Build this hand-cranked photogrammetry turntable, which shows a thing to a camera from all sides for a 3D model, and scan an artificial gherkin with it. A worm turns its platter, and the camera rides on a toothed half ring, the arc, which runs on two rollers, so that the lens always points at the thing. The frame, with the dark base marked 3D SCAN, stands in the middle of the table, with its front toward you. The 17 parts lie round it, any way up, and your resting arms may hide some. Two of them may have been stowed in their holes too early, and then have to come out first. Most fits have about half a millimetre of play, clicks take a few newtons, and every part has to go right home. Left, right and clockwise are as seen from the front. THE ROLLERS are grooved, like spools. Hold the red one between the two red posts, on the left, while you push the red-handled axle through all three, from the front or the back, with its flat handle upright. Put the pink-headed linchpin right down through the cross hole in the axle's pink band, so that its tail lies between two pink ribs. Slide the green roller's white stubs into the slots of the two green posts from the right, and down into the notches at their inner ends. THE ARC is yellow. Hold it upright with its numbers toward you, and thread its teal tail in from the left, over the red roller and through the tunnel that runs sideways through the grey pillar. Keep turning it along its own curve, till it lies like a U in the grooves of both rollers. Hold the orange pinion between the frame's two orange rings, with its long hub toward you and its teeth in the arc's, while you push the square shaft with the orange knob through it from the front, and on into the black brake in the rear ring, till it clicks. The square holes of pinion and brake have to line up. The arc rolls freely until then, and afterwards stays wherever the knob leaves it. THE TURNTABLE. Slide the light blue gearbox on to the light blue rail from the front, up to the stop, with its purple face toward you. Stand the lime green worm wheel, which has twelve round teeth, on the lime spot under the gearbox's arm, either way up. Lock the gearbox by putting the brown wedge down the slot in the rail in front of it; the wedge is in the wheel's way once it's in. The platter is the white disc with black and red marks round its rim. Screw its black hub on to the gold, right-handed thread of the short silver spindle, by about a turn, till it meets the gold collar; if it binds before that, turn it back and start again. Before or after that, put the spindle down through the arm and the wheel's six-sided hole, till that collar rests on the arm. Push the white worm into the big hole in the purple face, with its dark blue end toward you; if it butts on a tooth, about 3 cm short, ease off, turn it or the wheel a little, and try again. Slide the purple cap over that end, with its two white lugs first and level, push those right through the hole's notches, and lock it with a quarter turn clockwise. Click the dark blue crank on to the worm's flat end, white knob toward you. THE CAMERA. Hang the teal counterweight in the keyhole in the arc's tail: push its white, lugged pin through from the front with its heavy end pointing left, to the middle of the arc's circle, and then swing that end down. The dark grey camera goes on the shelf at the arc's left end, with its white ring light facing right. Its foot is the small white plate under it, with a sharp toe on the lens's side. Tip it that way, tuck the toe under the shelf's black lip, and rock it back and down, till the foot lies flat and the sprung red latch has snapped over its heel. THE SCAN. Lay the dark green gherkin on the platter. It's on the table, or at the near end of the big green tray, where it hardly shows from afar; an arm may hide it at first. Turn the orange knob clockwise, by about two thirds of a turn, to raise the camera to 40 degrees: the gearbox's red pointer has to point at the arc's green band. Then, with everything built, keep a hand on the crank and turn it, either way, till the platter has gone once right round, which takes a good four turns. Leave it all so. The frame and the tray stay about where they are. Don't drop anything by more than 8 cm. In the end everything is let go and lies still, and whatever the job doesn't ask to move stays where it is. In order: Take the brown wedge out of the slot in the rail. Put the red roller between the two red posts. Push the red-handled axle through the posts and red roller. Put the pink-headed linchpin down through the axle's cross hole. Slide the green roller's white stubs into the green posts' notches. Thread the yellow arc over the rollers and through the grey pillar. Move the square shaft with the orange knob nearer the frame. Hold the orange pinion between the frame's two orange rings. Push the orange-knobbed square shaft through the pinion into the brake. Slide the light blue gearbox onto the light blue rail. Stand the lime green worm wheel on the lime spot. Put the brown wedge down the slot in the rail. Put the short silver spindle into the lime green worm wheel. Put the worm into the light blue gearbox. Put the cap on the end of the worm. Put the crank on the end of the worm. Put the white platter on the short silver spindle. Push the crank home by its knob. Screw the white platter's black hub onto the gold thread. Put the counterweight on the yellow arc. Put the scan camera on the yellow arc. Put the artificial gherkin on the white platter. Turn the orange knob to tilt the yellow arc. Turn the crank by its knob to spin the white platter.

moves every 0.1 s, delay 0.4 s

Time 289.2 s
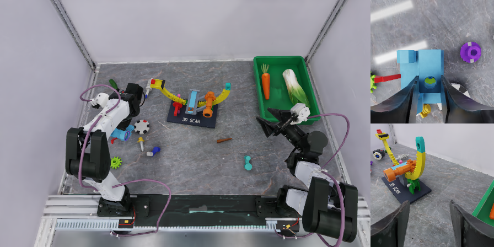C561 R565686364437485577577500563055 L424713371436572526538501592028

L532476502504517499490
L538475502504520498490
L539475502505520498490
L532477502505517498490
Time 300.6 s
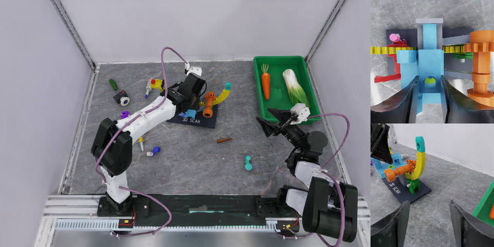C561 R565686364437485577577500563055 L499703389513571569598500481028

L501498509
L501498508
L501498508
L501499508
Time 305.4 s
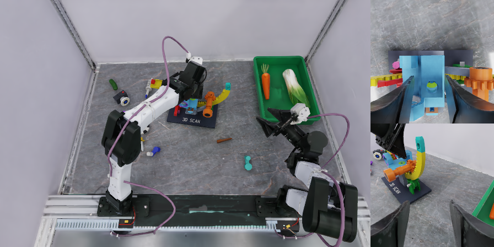C561 R565686364437485577577500563055 L500702401514570570598499481043

hold
hold
hold
hold
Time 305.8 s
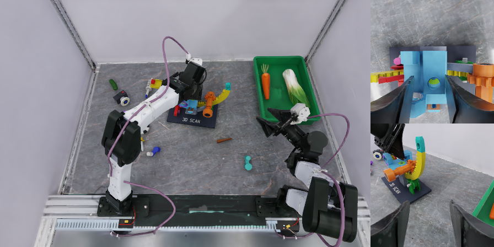C561 R565686364437485577577500563055 L499702400513571569598501481043

hold
hold
hold
L500502501
hold
L500502500
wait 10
L500495493
L500489484
L500480481501500499538
L498471480502500498538
L497450498509498494527
L497434516515497490500
L498422528519496487500
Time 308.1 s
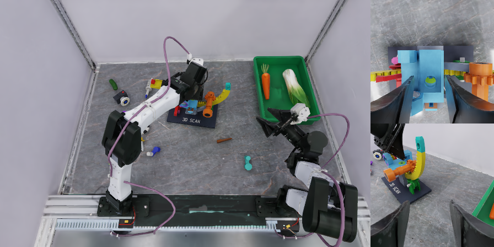C561 R565686364437485577577500563055 L501702398513571569598501481053

L500413535522496485500
L497430527518496488500
L490429527518495489500
L486430526518495490500
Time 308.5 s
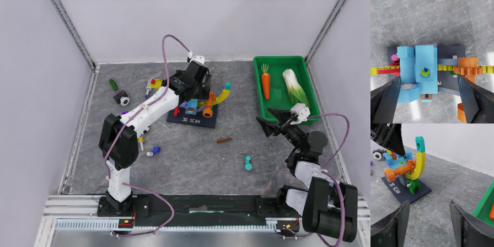C561 R565686364437485577577500563055 L503691399517565574598497481080

L478418528521495489500
L480432523518496491500
L475434522518496493500
L464435518516495496500
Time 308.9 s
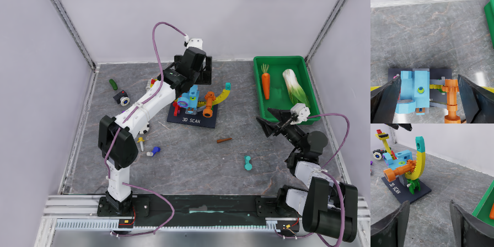C561 R565686364437485577577500563055 L505675406520551583598489483080

L452425519518494497500
L457437515515495498500
L455455509510496502500
L456470502505497505500
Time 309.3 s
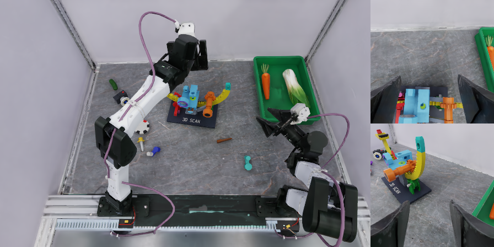C561 R565686364437485577577500563055 L500661413520539590598483486080

L451477500503497507500
L459478498502498506500
L459487493499499507500
L462497489495500508500
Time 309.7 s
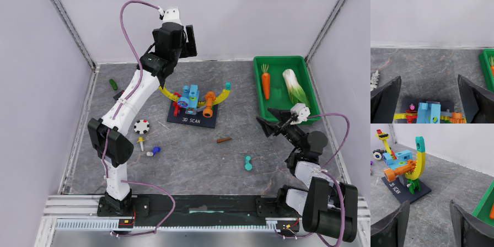C561 R565686364437485577577500563055 L489652420513531594598483492080

L457507488492500510500
L463506489493501508500
L464514487491501509500
L467518484490502509500
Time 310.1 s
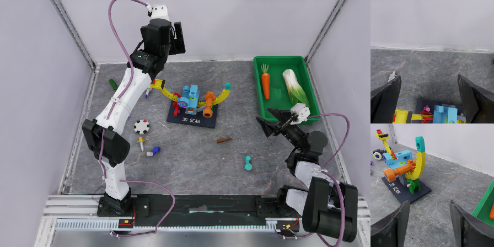C561 R565686364437485577577500563055 L478651421506533594599488497080

L464523481487502509500
L469515483490502507500
L469515482490502507500
L470518479489502507500
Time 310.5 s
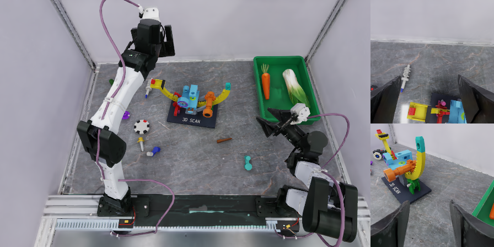C561 R565686364437485577577500563055 L468657420501541591600496501080

L467523476486502507500
L472515479489502506500
L472516477489502505500
L473519474487503505500
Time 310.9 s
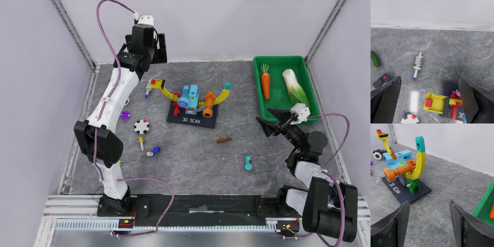C561 R565686364437485577577500563055 L459665418496551586600502503080

L470524470485503505500
L474516475488503504500
L475518473488503504500
L476518470487503503500
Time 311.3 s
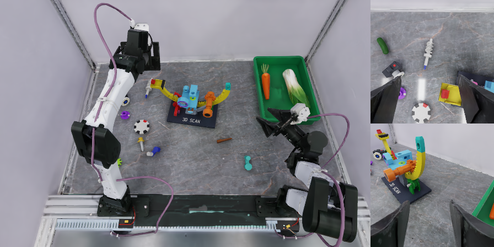C561 R565686364437485577577500563055 L452673414492561579600508504080

L473523466485503503500
L477515471488502503500
L478516469487502502500
L479517467486503502500
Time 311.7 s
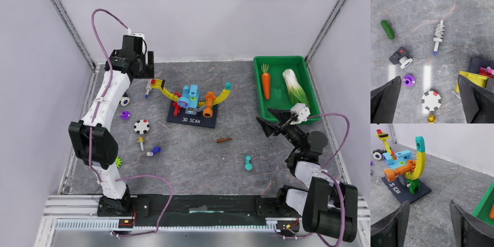C561 R565686364437485577577500563055 L445682408489570570599512503080

L476522461484502502500
L479517467486502501500
L481516464486502500500
L482516463485503500500
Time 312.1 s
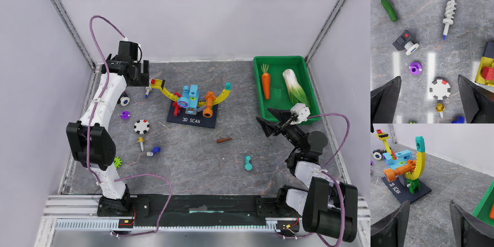C561 R565686364437485577577500563055 L439689402487578561599515502080

L479522456483502500500
L483516463486502500500
L484515461485502499500
L486513459485503498500
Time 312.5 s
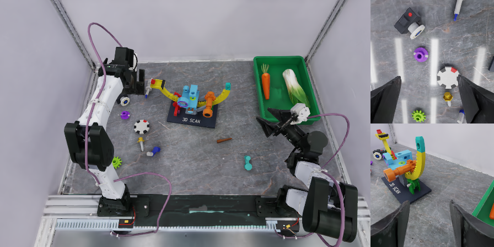C561 R565686364437485577577500563055 L433696394484585550598517501080

L483518453482502497500
L486513459485502497500
L488512458485502497500
L490512456485502496500
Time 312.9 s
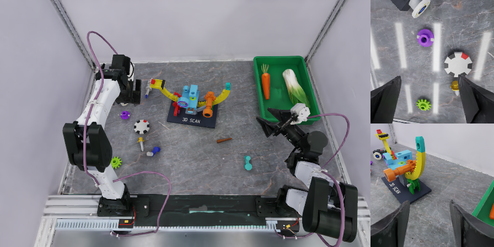C561 R565686364437485577577500563055 L428703386483591538598519500080

L488516449482502496500
L490510458485501496500
L491510456485501495500
L493510454484501494500
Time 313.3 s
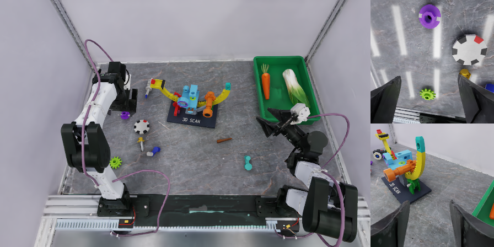C561 R565686364437485577577500563055 L424709377483595525598518498080

L492515445481501493500
L492514441479500492500
L494513440479500492500
L496511443481500491500
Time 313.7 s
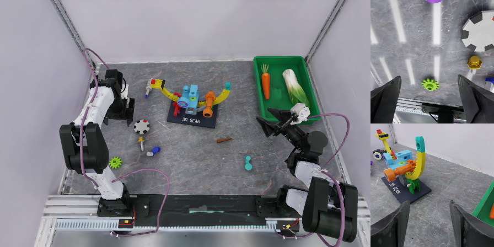C561 R565686364437485577577500563055 L421714367484598512599516497080

L499505454485501492500
L501503459487501492500
L502501464489501492500
L502502464489500492500
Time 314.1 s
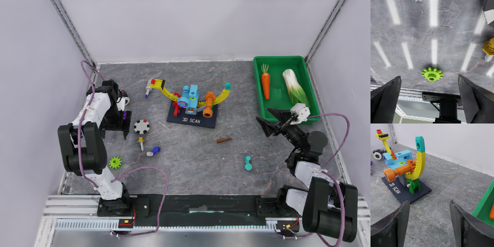C561 R565686364437485577577500563055 L417721354488599495599512498080

L502501466489500492500
L503500469490500493500
L504499471491500493500
L504498472491500493500
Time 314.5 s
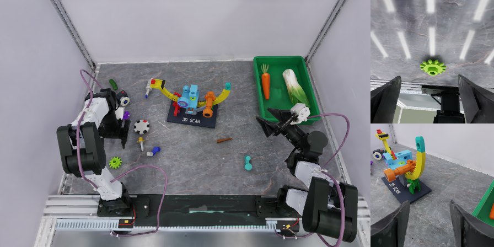C561 R565686364437485577577500563055 L416724347491599486600509498080

L503497474492500493500
L503497475492500493500
L504497474492500493500
L505496477492500493500
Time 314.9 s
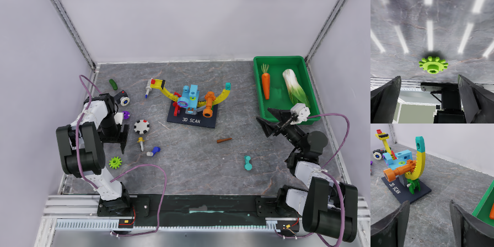C561 R565686364437485577577500563055 L416726342493598481600507498080

L505495479493501494500
L505494482494501494500
L505494482494501494500
L505494482494501494500
